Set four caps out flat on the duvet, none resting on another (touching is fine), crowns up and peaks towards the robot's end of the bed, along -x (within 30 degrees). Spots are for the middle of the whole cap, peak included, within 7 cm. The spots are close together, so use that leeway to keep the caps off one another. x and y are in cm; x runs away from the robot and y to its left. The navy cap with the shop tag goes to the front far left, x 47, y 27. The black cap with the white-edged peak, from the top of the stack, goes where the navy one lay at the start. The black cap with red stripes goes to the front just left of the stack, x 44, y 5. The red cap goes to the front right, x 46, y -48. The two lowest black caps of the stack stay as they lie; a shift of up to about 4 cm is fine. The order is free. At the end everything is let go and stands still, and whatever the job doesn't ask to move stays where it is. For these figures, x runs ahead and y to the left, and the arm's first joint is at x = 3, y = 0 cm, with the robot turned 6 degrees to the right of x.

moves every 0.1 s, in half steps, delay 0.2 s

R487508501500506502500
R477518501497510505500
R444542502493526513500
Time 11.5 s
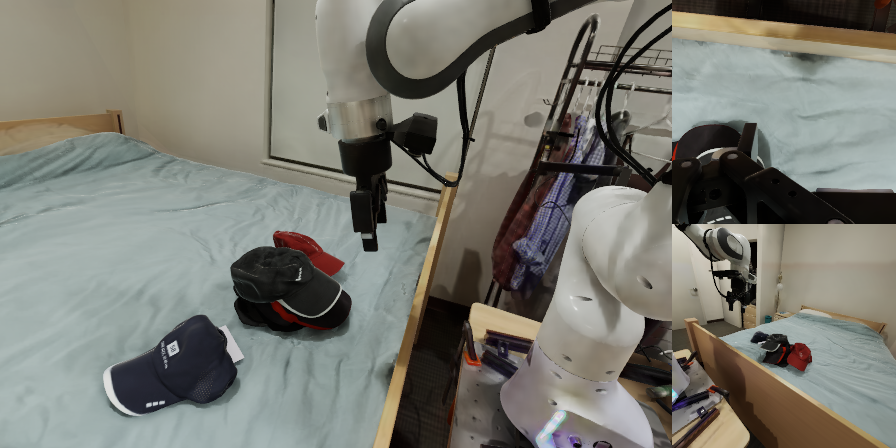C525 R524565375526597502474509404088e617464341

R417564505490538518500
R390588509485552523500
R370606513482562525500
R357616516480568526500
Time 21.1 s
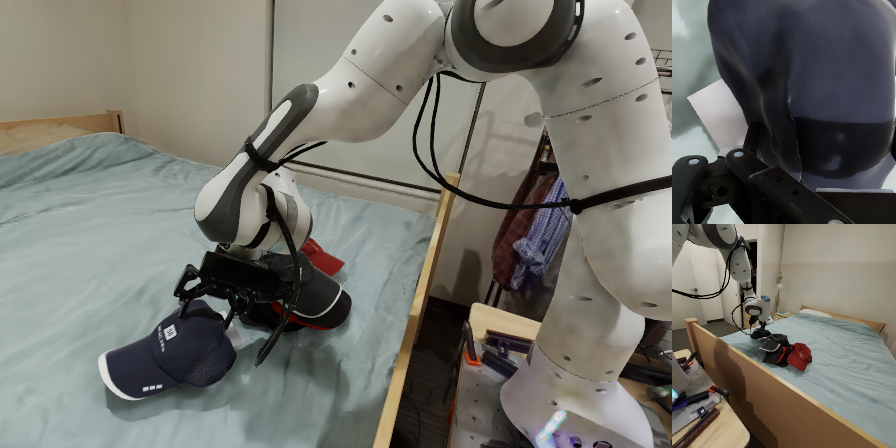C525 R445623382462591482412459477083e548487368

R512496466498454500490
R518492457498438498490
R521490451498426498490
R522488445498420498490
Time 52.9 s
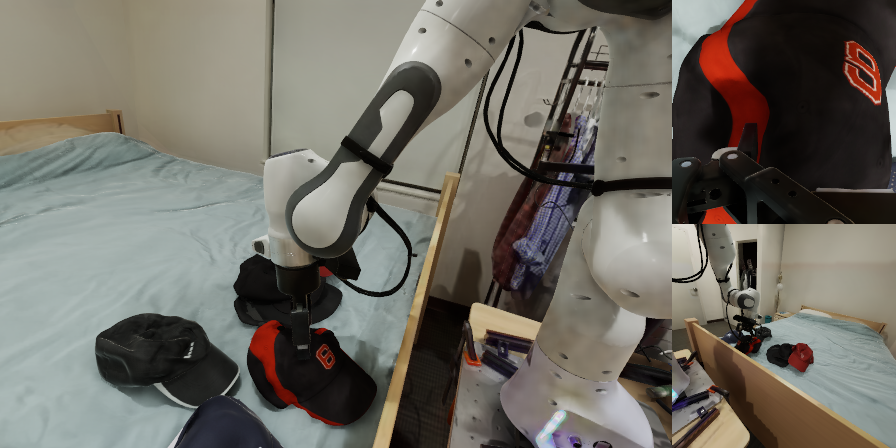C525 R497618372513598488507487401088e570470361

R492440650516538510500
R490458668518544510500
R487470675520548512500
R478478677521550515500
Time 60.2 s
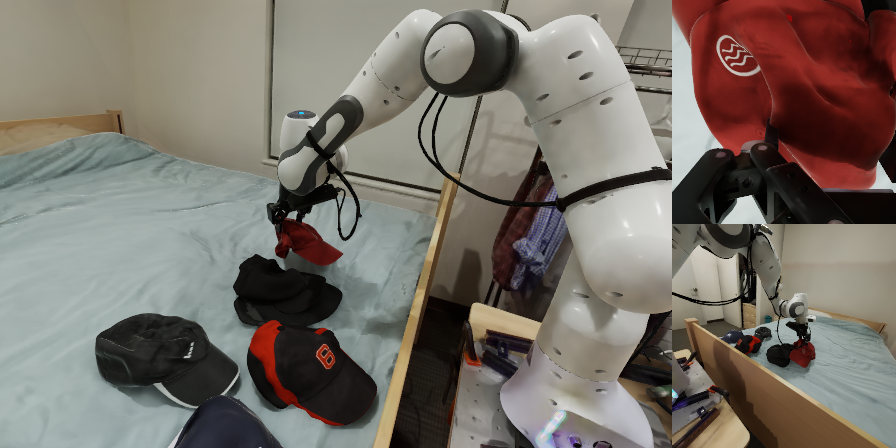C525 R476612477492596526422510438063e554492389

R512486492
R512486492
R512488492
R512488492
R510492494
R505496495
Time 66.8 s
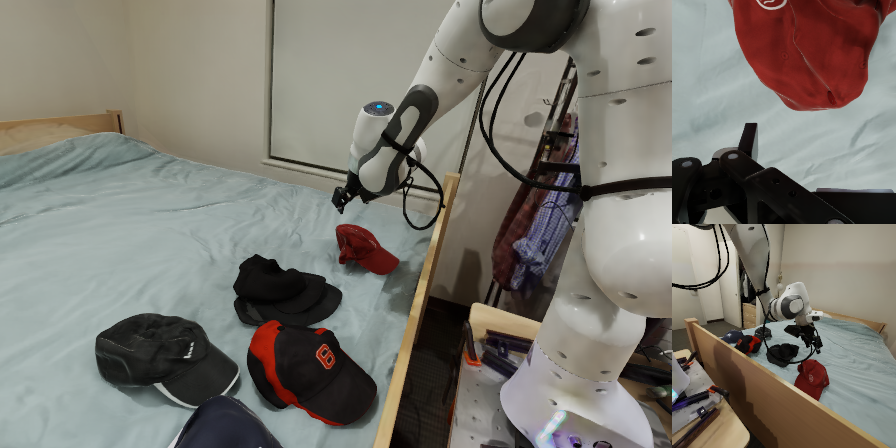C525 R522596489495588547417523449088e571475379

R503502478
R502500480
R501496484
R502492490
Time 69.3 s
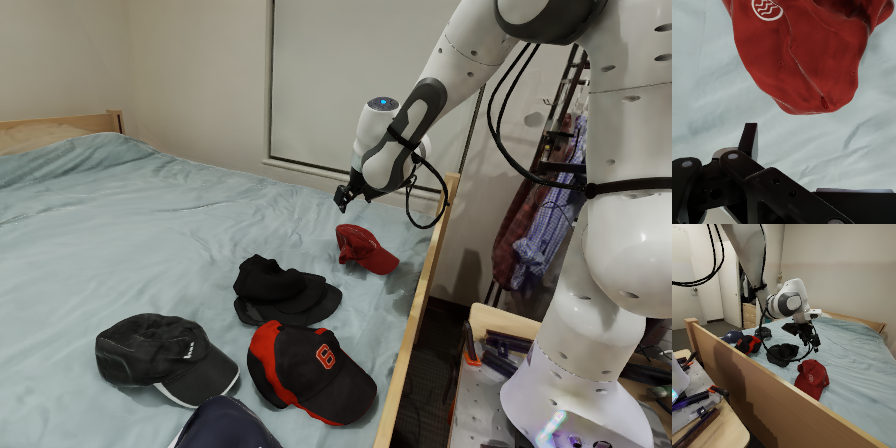C525 R523595486495589545418522448088e573473377

done
